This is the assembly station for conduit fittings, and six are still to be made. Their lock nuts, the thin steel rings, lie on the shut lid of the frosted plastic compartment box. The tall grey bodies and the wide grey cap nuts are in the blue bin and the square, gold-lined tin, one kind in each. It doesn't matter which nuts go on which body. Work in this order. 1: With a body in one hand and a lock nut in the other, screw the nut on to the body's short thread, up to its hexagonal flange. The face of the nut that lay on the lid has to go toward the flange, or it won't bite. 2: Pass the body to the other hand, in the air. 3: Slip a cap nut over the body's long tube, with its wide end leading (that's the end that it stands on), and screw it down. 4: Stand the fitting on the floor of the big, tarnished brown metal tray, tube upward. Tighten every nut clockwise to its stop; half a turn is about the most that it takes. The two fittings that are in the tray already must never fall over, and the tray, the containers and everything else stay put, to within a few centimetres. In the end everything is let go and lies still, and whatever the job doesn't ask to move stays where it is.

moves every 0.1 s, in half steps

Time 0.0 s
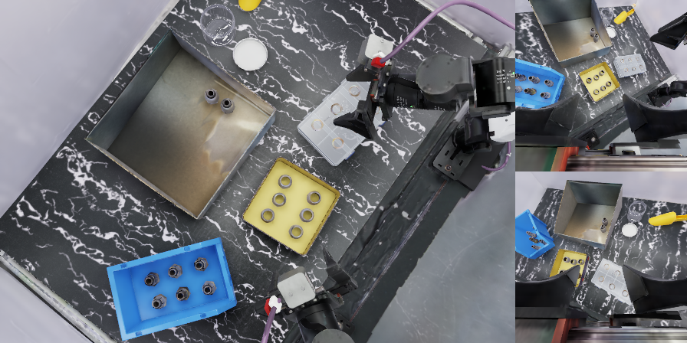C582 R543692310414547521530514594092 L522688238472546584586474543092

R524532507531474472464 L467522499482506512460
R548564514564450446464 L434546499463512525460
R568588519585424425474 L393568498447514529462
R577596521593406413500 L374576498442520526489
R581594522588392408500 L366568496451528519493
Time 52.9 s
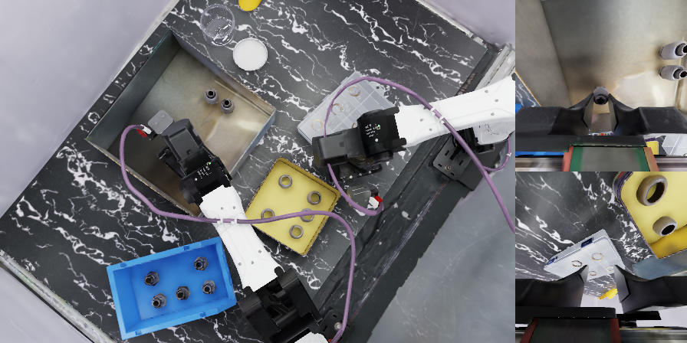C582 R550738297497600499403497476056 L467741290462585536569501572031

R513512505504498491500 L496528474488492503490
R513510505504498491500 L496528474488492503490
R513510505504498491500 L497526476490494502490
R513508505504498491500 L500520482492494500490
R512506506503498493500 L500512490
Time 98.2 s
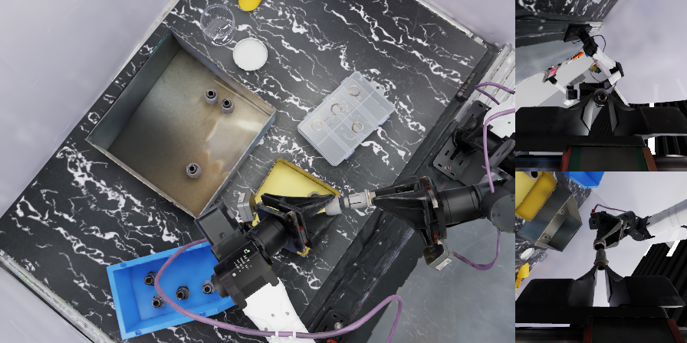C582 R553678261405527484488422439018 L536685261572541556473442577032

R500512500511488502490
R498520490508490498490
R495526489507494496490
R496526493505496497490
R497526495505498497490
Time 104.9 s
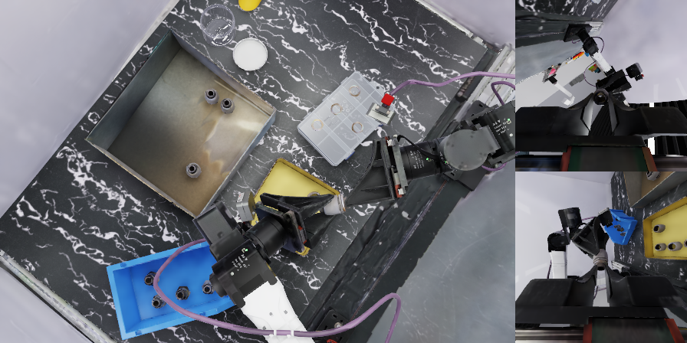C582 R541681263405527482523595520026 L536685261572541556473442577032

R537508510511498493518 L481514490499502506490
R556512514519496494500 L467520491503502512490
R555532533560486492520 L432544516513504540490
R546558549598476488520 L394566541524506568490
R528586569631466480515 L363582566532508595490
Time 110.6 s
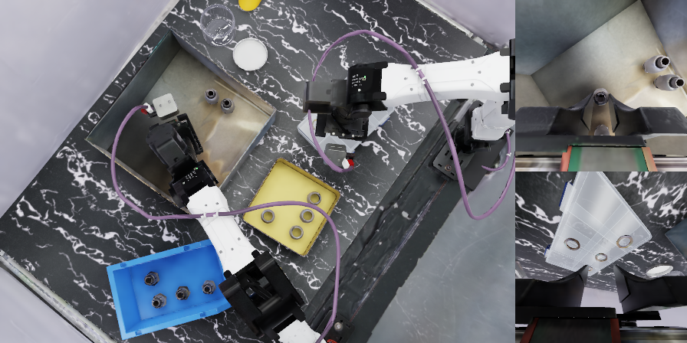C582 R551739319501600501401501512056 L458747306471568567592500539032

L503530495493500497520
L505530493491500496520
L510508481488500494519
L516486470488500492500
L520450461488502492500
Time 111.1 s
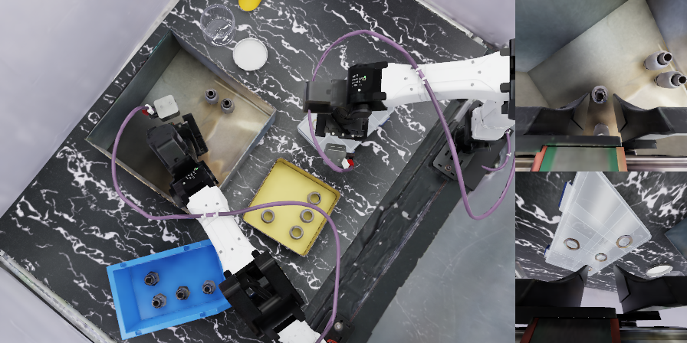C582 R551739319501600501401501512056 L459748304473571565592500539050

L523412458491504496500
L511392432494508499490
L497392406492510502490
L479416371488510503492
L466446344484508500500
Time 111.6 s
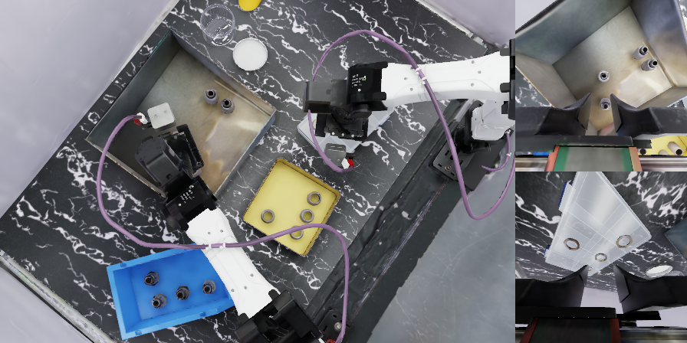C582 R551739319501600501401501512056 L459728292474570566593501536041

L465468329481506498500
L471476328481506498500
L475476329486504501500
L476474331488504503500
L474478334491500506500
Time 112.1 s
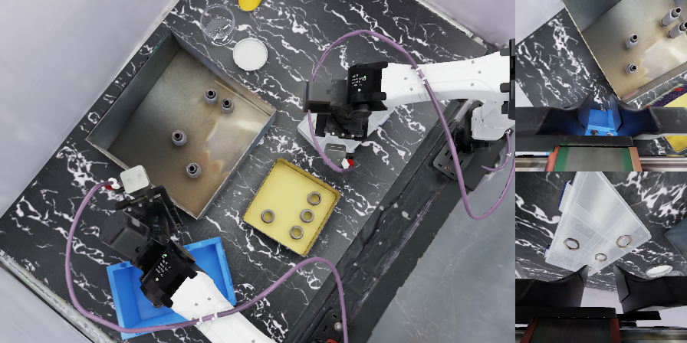C582 R551739319501600501401501512056 L450720259470574561592505540041

L473482338492500508500
R495506497 L475506346490500509500
R493514495499500504500 L475522356490500509500
R493520495 L476554378489500505500
R497526495 L475576399488500503500
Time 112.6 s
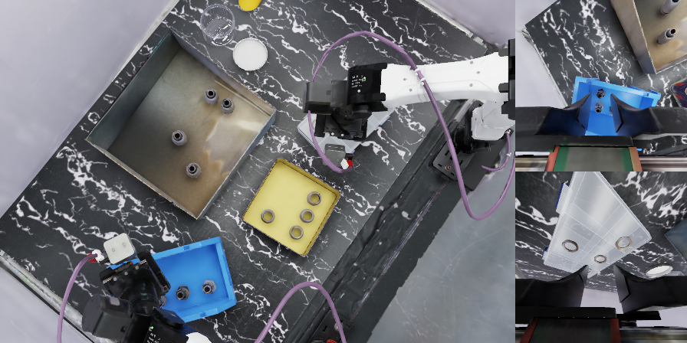C582 R551740319500600501401500512056 L444722230462575555588511546041

R497524497 L481582443492502500500
R497524497 L484578477496504501500
R499522496500500498500 L493568497499504496500
R501520496 L502568502498504492500
R503514495 L502552502498504492500
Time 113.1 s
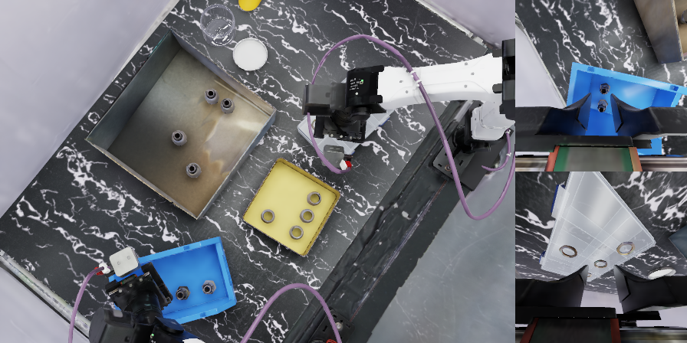C582 R551744319500600501401500513056 L443732224462576553588512546041

R503510495 L502536500499504494500
R501506496 L498526500499504494500
R501506496 L500524500499504494500
R501506496 L502526500499504494500
R501506496 L502526500499504494500
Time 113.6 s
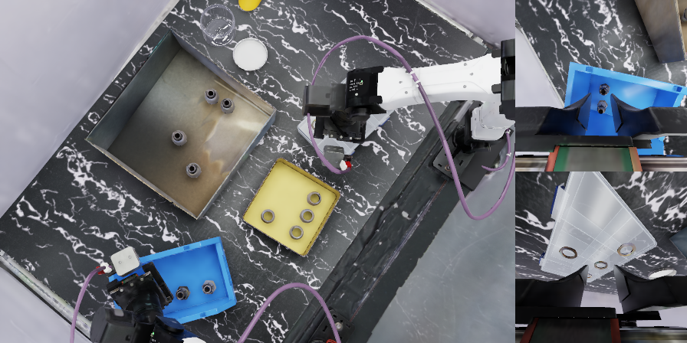C582 R551744318500600501401500513056 L443734225463576553588512545041

R502506498 L502522500499502494500
R502504498 L502516498
R502504500 L500506498
R502504500
R502504500
R502504500
R502504500
R502504500
R502504500
R502504500
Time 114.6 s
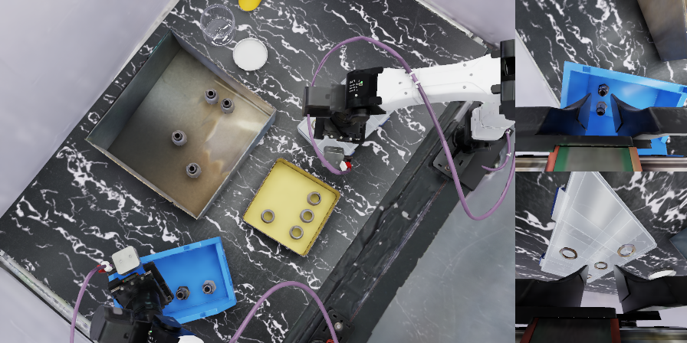C582 R551744318500600501401500513056 L443736225465577553589510544041

R502504500500498498486 L502502498502498500500
R502502500500498498486 L503508495502496498500
R502504498500498498482 L502514498502496500500
R503504497500500498491 L498518500
R502502498498500498486 L495528505502498502500
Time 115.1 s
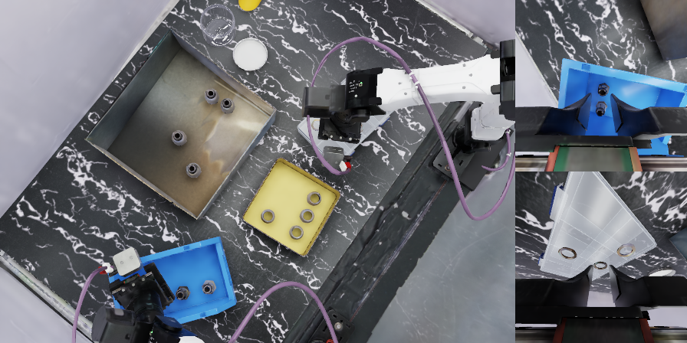C582 R551744319500600502401499512036 L444737224465577553589510545041

R502502498498500498491 L491536506
R503502497498500498487 L495542507
R501502496498500498492 L497542507
R501502496498500498474 L501534506502498500500
R503502495498500498474 L505528505502498498500
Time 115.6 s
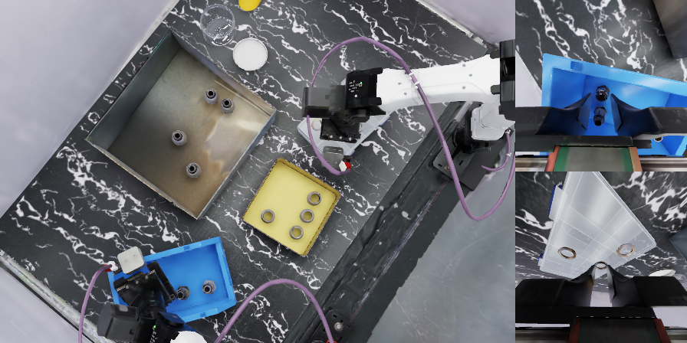C582 R551744319500600502401499512027 L443746224465578553589509545041

R501502496498500498475 L503516505
R503502495 L503510505
R501502496 L503504505
R501502496 L503502505
R501502496 L505504505
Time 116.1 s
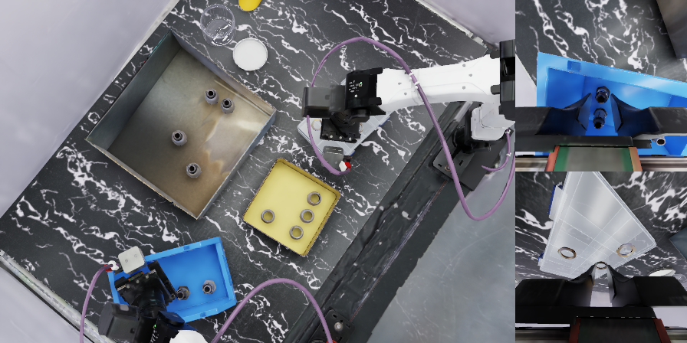C582 R551744319500600502401499512027 L443747224465578553589509545041

R503502495 L505504505
R501502496 L505504503
R501502496 L503502503
R501502496
R501502496
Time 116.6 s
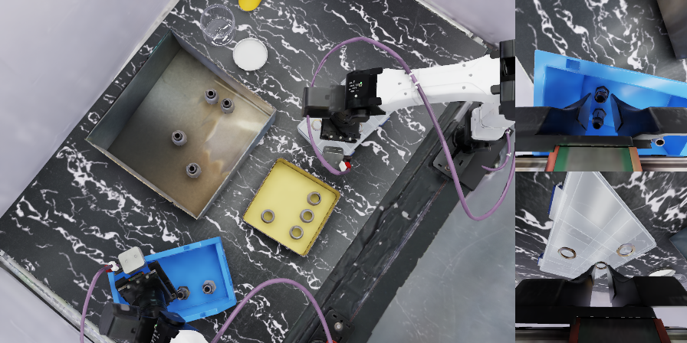C582 R551744319500600502401499512027 L444747224465578553588508546041

R503502495 L500500502500500500460
R503502495 L500500500500500500460
R501502496 L500500500498500500472
R503502495 L501502496498500500475
R501502496 L502502498498500500475
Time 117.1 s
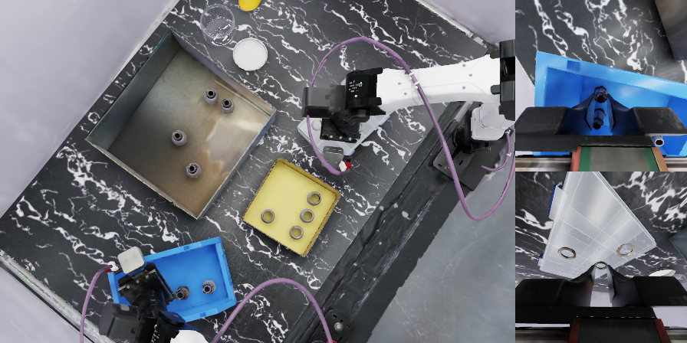C582 R551744319500600503401499512027 L443747224465577553588508546025

R501502496 L501502496498500500475
R501502496 L511492493497500495490
R501502496 L519484492494500491490
R513488495496500493490 L527458494497498486490
R523474495495500489490 L534432494497496480490
R512446497499498494490 L568412509510486461490
R500418502500496498490 L594392526521476448490
R456394469513474530490 L628388540529468430490
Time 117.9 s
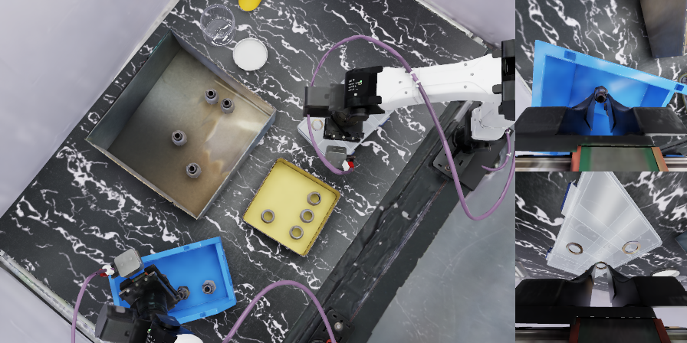C582 R552741318504600502401503512027 L452740224476582553585491553025

R419382434523450556490 L655392551532466415490
R412372385530428579490 L668396554529462403490
R408364359532420595490 L676396552525462396490
R419360350528424604490 L679392549518460389490
R420354346523430610490 L679386547513460384490
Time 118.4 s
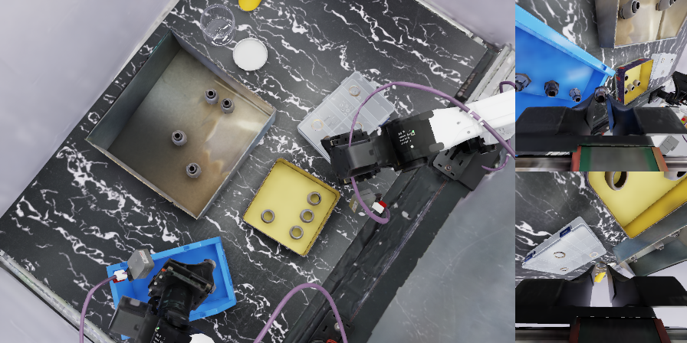C582 R543726292463593507412468464027 L478726233508579561553445565025

R429348344515438611490 L677382546501462381490
R437336340507446613490 L674382544494464376490
R454332344497456612490 L667382540484466376490
R465328348488464607490 L660384535476470376490
R477344364482472592490 L643396531471476390490
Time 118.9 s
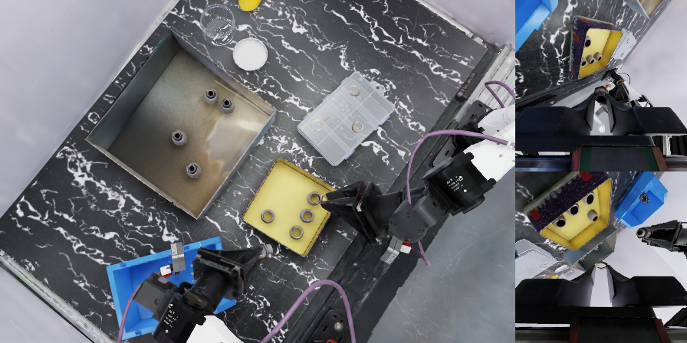C582 R539713260424563486459437434026 L506713240546566560497434575025

R484356376477478579490 L626408529469482402490
R471390418480490554490 L589434521479492437490
R456430453485498532490 L558458511490496465490
R451448484490506519490 L533472503498498482490
R452440495489508517490 L522476499499498488490
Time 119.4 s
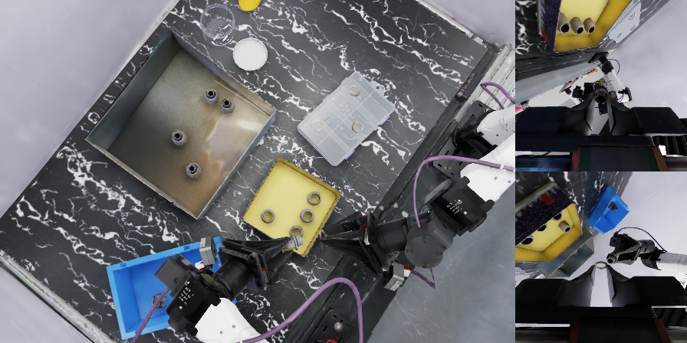C582 R537711245417551477477431432026 L518707244561558555478446581025

R460418495484508520490 L518474500502498489490
R468412495483506522490 L518474500502498491490
R477418497482504521490 L518474500504500491490
R479422499484504520490 L516474500505500493490
R479424499484504520490 L516476498505500493490
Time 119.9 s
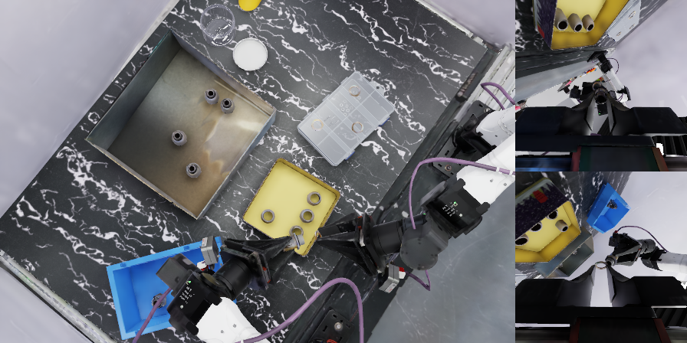C582 R535709245416550477477430433026 L519706244561556555477446581025

R479424499484504520490 L512480497
R481428498486504518490 L509486496
R487440499489504515490 L503494497
R496460501492502510490
R501478506497502505490
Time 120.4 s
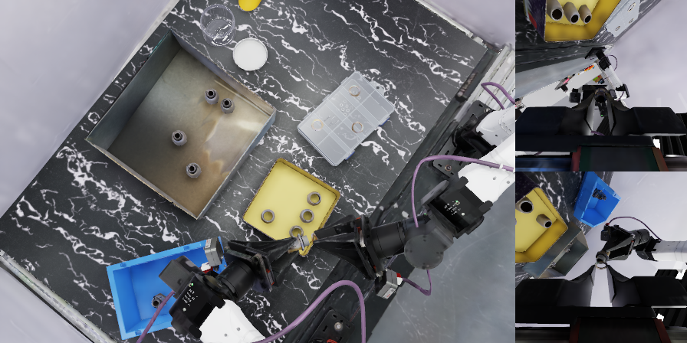C582 R532700244412541475482424438026 L521704244563554556475446580025

R503494505 L498504500
R501504506 L498504500
R501508504 L498504500
R500510502 L498504500
R500510502 L498504500
R500510502 L498504500
R502510502 L498504500
R502510502
R502508502
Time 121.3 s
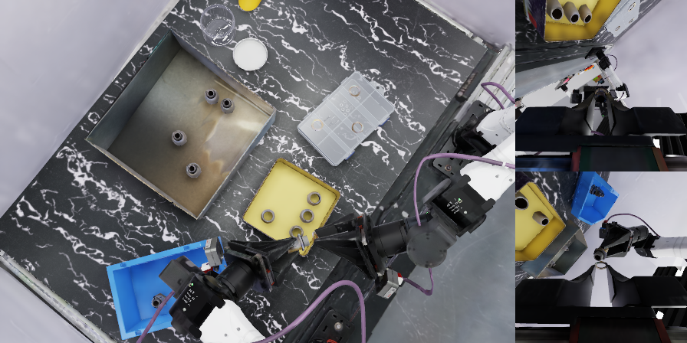C582 R532699245412540475482423438026 L521704244563554556475446580025

R502508500
R502508500
R500506500
R500504500
hold
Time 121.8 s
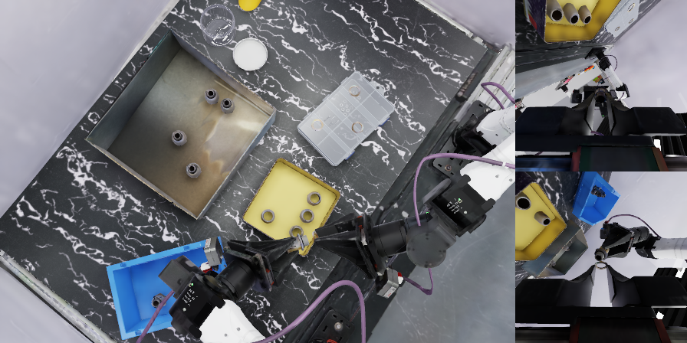C582 R532700245412541475482424438026 L520704244562554556475446580025

hold
R498508498511508514490
R493514497521514528490
R495514497518514527490
R499516494514508517490
R493496495503506512490
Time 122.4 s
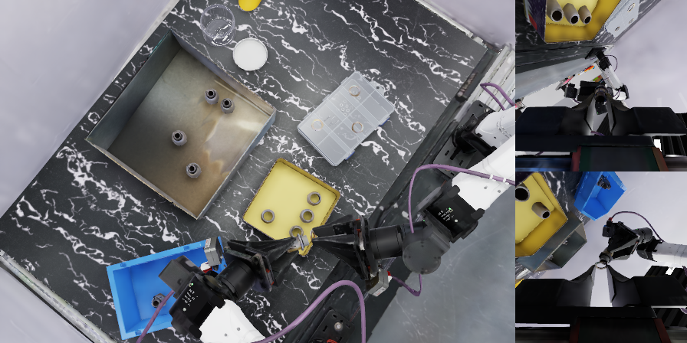C582 R531703245408536484484429431026 L520704244562554556475446580025

R487484495496504511490
R486492491495502507490
R485498489
R489494488
R491488490495500505490
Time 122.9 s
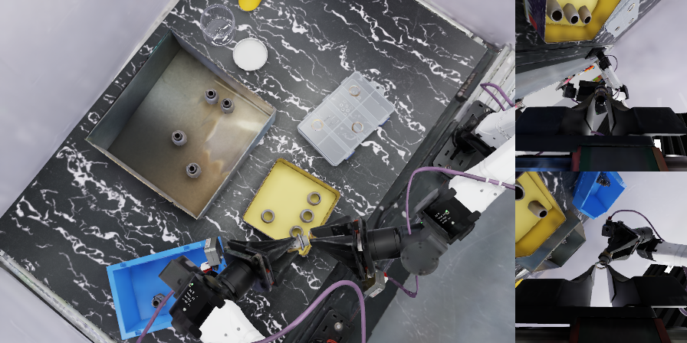C582 R530703245407534485485429431026 L520704244562554556475446580025

R491486490495500505490
R491486490495500505490
R491486490495500505490
R492486492495500505490
R497490495
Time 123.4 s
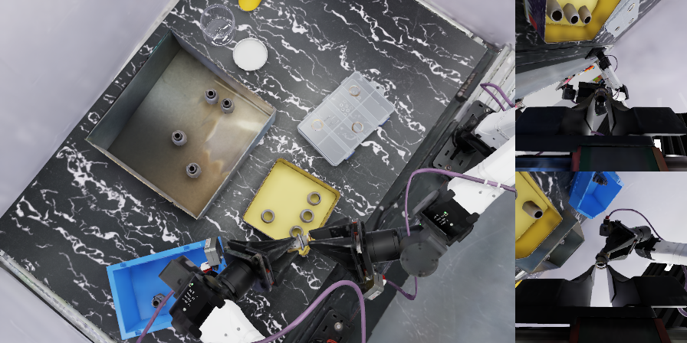C582 R529702244407532485486428432026 L520704244562554556475446580025

R500494498
hold
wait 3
R497504497
R494506493
R494506493
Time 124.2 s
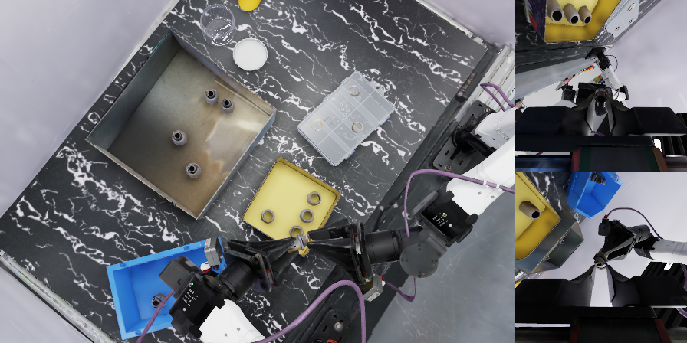C582 R528702243406532485486427433026 L520704244562554556475446580025

R497502495
R499500496493500497490
R498500498487502497490
R498506500474508496490
R498514502461512492490
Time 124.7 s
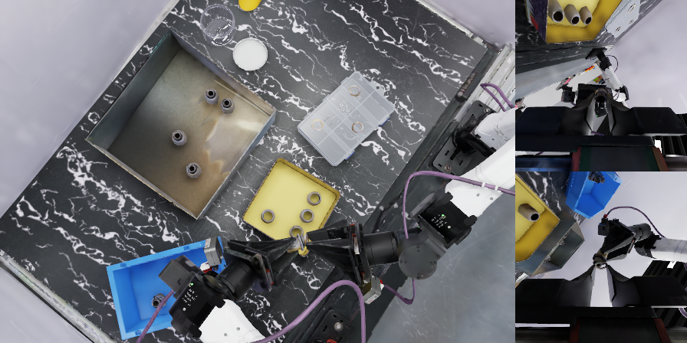C582 R528702243406531485485424437026 L520704244562555556475446580025

R499518504455514490490
R501518506453514490490
R503516505455514490490
R503518505457512489490
R503520505463510490490 L502496500
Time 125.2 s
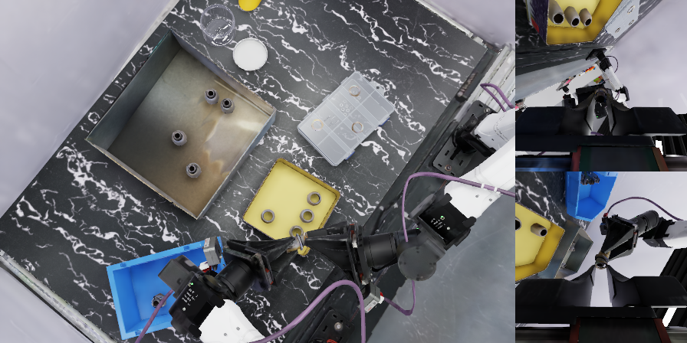C582 R528703244406530485478412458026 L520704244562555556476445580025

R505522505471508490490 L502496500
R505520503480506492490 L502496500
R505520503488504492490 L502494500
R505518503492502494490 L504494499
R505518503496500493490 L502494500
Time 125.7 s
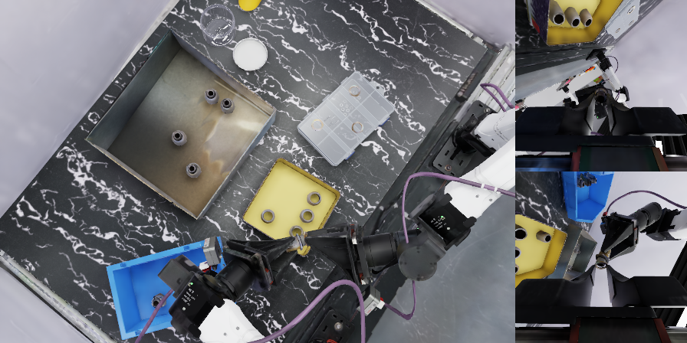C582 R528703244406530485476408468026 L520705244562555556476445580025

R505518503496500493490 L502494500
R502518502499500494490 L502494500
R500500500500500500490 L502494500
R500500500500500500490 L502494500
L502494500
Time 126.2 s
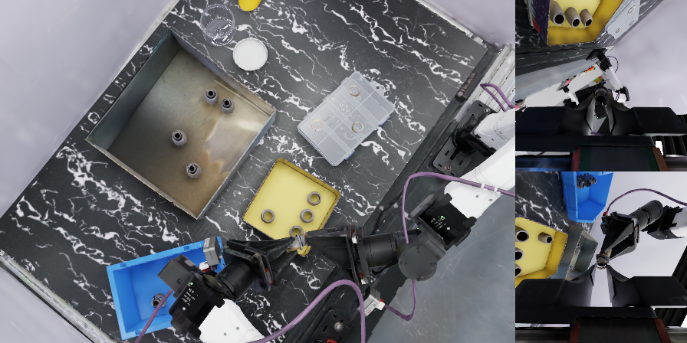C582 R528703244406530485476408470026 L520705244562555556476446580025

L502494500
R496502501 L502494500
R492504502 L502494500
R490506502503496505490 L502494500
R490506500505494513490 L502494500
R490506500507490521490 L502496500
R491512504509488529490 L502496502
R491506504510486533490 L502496502
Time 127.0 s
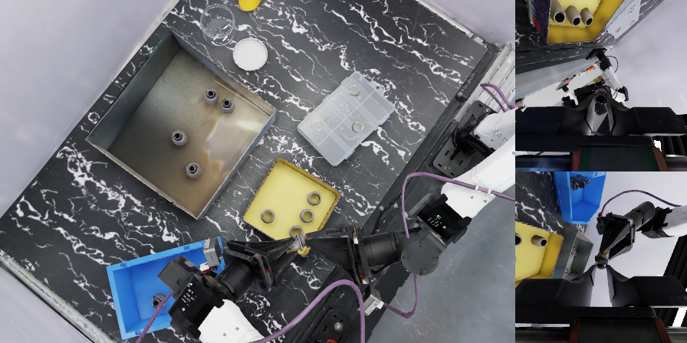C582 R528703243404521482486406469026 L520704243562555556475446581025

R489504505510486535490 L500496502
R489500505510486537490 L502496502
R490496502511484539490 L502498502
R492494502512486536490 L504498501
R494492501513486532490 L504498501
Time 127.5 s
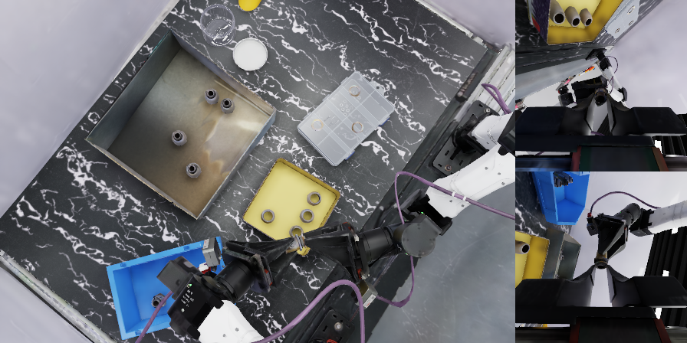C582 R526703243403502476507406466026 L520704243562555556475446580025

R498490502516490523490 L504500501
R498488500516492517490 L504500501
R498488500513494511490 L504500501
R498490500510496508490 L504500501
R498490500508496506490 L504502501
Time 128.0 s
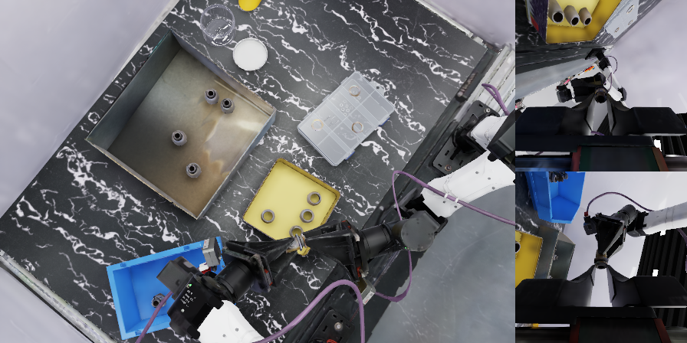C582 R526703243403498474512408462026 L520704244562555556475446580025

R498492500506496507490 L504502501
R498492500506496507490 L504502501
R498492500506496507490 L504502501
R498492500506496507490 L504504501
R498492500503496505490 L504504501
